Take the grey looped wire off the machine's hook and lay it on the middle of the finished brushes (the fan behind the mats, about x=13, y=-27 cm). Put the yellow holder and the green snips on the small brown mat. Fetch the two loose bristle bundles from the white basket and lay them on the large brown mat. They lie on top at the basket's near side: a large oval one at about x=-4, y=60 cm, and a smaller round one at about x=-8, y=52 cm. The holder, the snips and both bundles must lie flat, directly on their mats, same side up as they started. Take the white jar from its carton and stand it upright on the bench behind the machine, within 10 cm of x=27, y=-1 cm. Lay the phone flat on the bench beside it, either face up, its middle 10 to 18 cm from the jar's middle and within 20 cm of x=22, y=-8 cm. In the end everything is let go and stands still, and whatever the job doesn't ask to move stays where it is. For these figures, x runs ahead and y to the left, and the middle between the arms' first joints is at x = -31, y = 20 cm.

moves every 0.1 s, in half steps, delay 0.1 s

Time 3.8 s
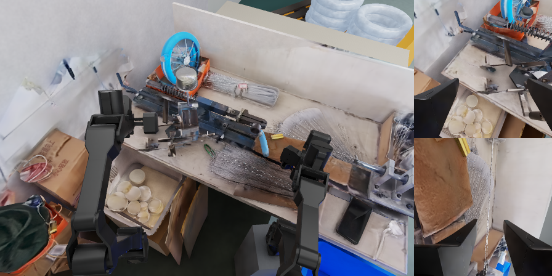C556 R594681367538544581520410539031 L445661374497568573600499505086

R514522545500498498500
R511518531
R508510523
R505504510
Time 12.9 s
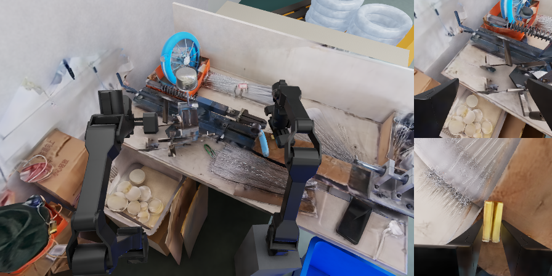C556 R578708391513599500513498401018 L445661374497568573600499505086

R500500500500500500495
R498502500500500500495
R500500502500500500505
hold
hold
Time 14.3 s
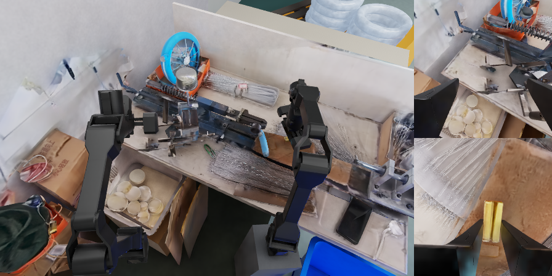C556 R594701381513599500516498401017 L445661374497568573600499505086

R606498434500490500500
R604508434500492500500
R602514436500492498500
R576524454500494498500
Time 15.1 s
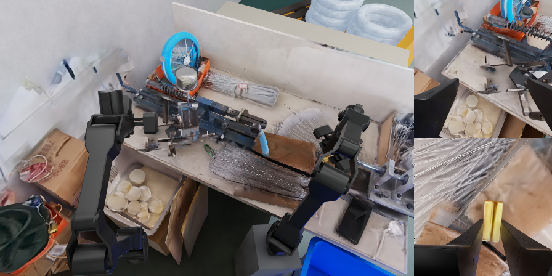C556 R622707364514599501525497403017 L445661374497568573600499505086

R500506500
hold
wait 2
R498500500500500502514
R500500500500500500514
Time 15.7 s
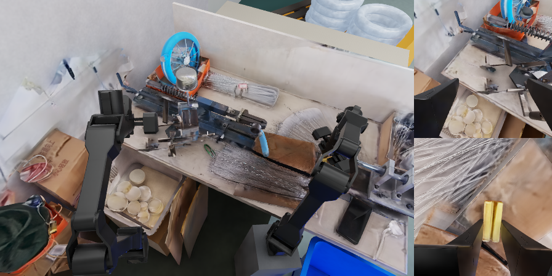C556 R622708364514599501525497403021 L445661374497568573600499505086

R500500500502502500509
hold
hold
hold
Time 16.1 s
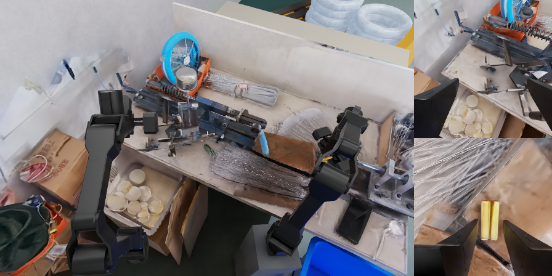C556 R622708364514599501524498403030 L445661374497568573600499505086

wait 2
R500480500
R500460500
R501456484502494496500
R499468464504486496500
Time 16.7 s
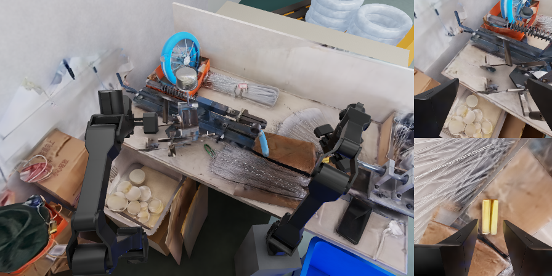C556 R622702363514599501524498403030 L445661374497568573600499505086

R502486428509476491540
R502498402511468487540
R507510386509464485540
R514510381509464487521
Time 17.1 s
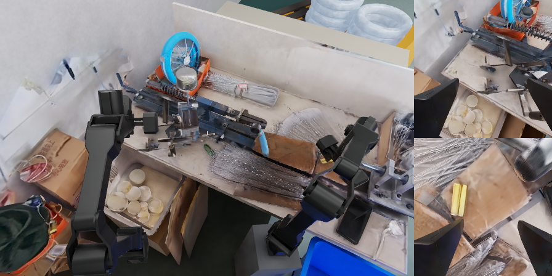C556 R622701345520597511543501410078 L445661374497568573600499505086

R522512381509464489508
R526512382509464491500
R528514384509464489500
R528516384509464487500
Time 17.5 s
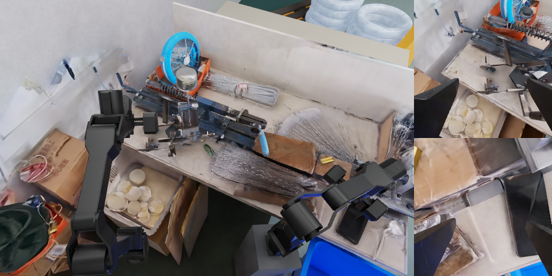C556 R627703321523595522564502423085 L445661374497568573600499505086

R526516404507470485500
R523518422507476485500
R517526461505486490500
R513532489502494494500
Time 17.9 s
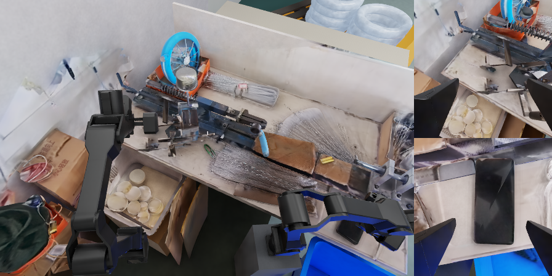C556 R631706305527591531577499437085 L445661374497568573600499505086

R505520506
R502508502
hold
hold
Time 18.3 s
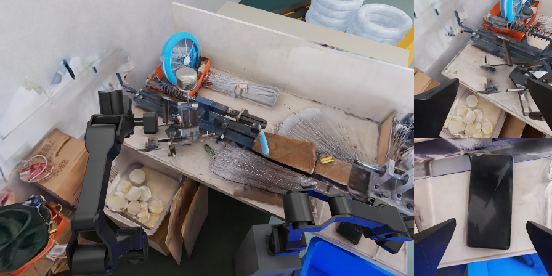C556 R632709306528591531577498437085 L445661374497568573600499505086

hold
R515518517
R527538536500502500500
R529548540
R524546530
R515536517
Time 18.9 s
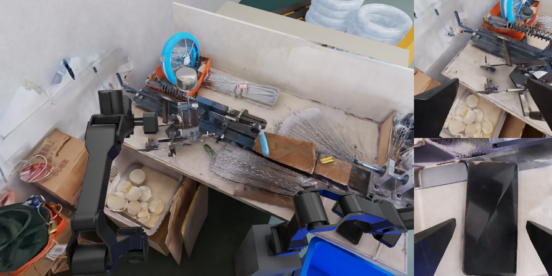C556 R637717313528591531577498436085 L445661374497568573600499505086

R509528511
R504514504
R500506502
R500500500500502500471
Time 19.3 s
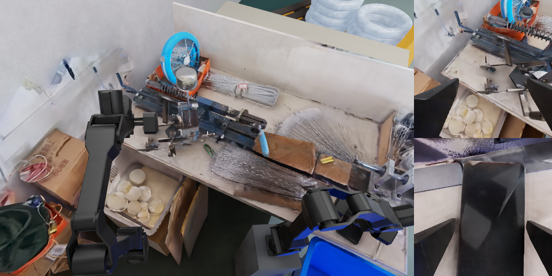C556 R638721314528591531577498436079 L445661374497568573600499505086

R500500500500502502471
R500500500500500500483
R500500500500500500486
R500500500500500500486
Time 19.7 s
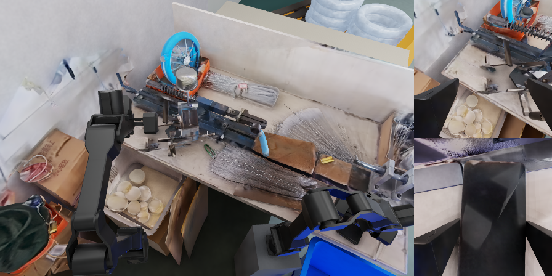C556 R638721314528591531576498435071 L445661374497568573600499505086

R500500500500500500486
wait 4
R498482500
R496464500
R469460485498508502490
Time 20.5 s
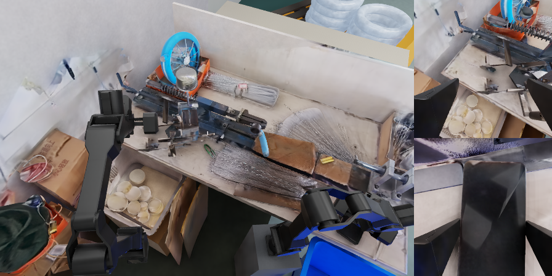C556 R638718314527591531576499435071 L445661374497568573600499505086

R440464473498516506490
R421466485497510508490
R421462508498500506490
R430456544496480502490
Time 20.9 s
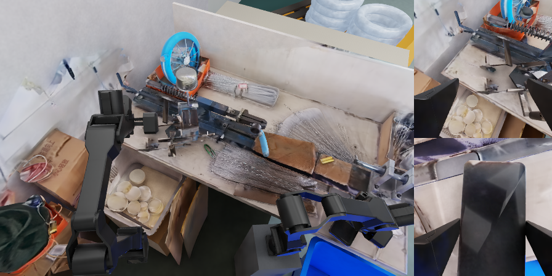C556 R624710312525593528573500432071 L445661374497568573600499505086

R438452571496464502490
R450450590496454500490
R458452593498452498490
R466454596500452496490
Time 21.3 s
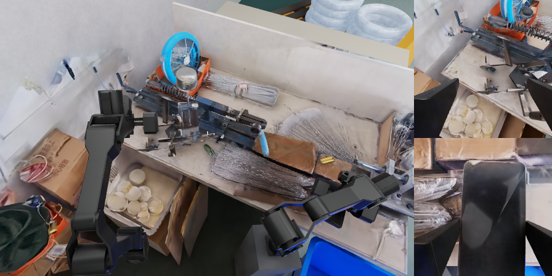C556 R613701329517594531589499455071 L445661374497568573600499505086

R468456600500454496490
R467458604500456496490
R465458606500458496490
R465462607502460494490
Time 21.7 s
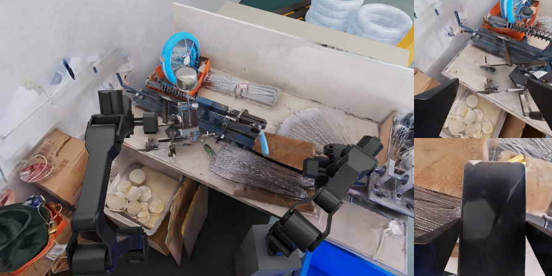C556 R606693350508593535599497485071 L445661374497568573600499505086

R465464609505462492490
R465470611506464495490
R465472611508466495490
R467476614508470495490
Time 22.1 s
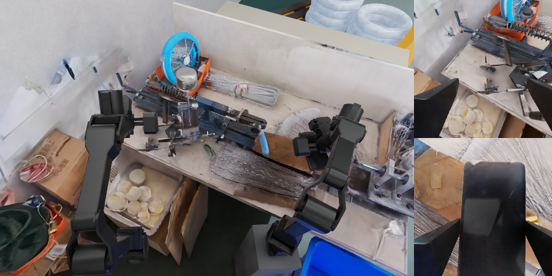C556 R599687372502592540599493510071 L445661374497568573600499505086

R464476615511470493490
R462478617513472493490
R464480619515474493490
R462484617514476495490
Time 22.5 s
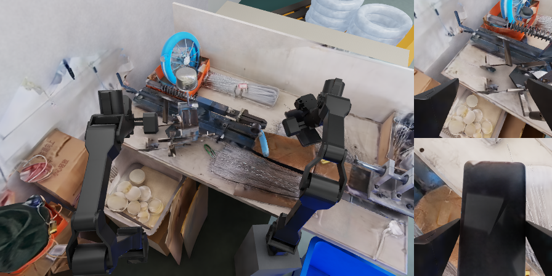C556 R591683399497588547594487530071 L445661374497568573600499505086

R460486617516476495490
R454490617519476494490
R450492614521476494490
R445494610523474494490
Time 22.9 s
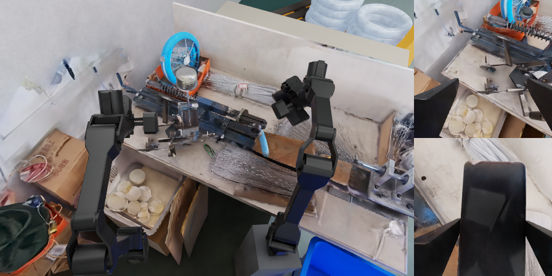C556 R582682420493583555589480542071 L445661374497568573600499505086

R441500606527474494490
R430506599531474494490
R424510592533474495490
R417516577535474495490
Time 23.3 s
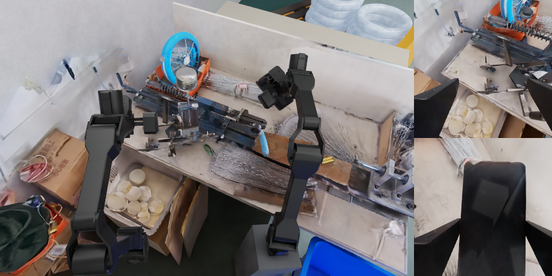C556 R569684439484572568579468552071 L445661374497568573600499505086

R412520567539472495490
R405532556534474497490
R400538548530474498490
R404552526505484508490
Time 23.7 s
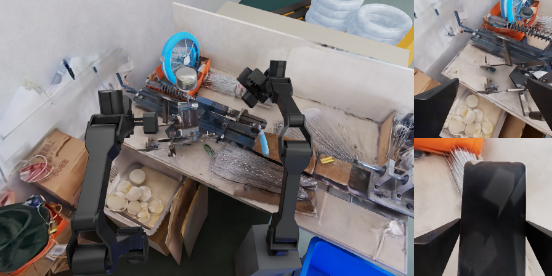C556 R550691451473555579568453556071 L445661374497568573600499505086

R411562509483492517490
R439560483458504519490
R463556467444512518490
R477552460441518513490
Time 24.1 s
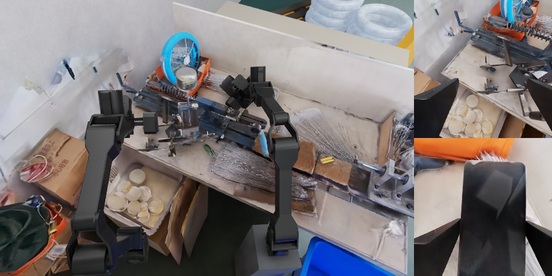C556 R536704449466569564573476565071 L445661374497568573600499505086

R481554460441522511490
R486558473459514507490
R493558485480508502490
R498546498
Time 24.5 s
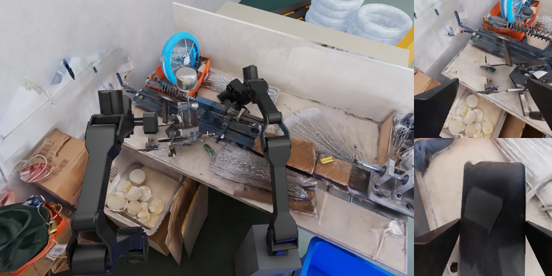C556 R534717443468583545580498560071 L445661374497568573600499505086

R500532502
R500516502
R502508500
hold
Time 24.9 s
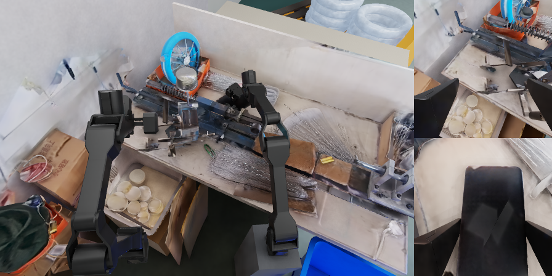C556 R534719443468583546580498559070 L445661374497568573600499505086

hold
R500502500498500500514
R500504498498500500510
R500502500500500500508
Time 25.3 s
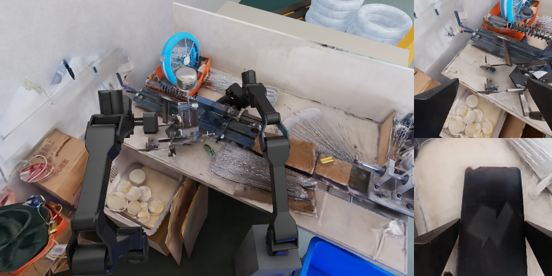C556 R534720443468584545580499559084 L445661374497568573600499505086

hold
hold
hold
hold
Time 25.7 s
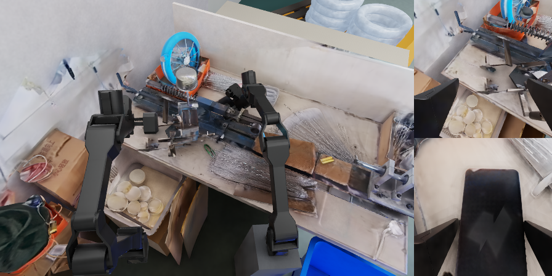C556 R534720443468583545580499559078 L445661374497568573600499505086

R500478498
R500456498
R515442509505508506500
R530438521509516513500
